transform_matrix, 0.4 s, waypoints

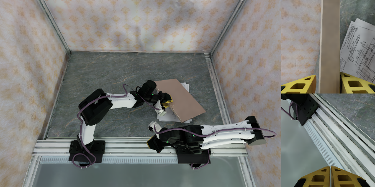R 0 -42 140, 1 71 -70, 65 -54 -54, 0. L 233 -172 134, -4 -92 -38, -27 38 -89, 25. Camera -165 10 949, 49 -1 -87, 1 -100 1
right matrix: 0.763 0.646 0.013 0.000 0.445 -0.540 0.714 -0.042 0.469 -0.539 -0.700 0.140; gripper: 0.000
left matrix: -0.962 -0.270 -0.039 0.233 -0.068 0.376 -0.924 -0.172 0.264 -0.886 -0.381 0.134; gripper: 0.025

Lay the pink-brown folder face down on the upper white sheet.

left matrix: -0.984 -0.174 -0.027 0.234 -0.022 0.278 -0.960 -0.181 0.174 -0.945 -0.278 0.094; gripper: 0.012
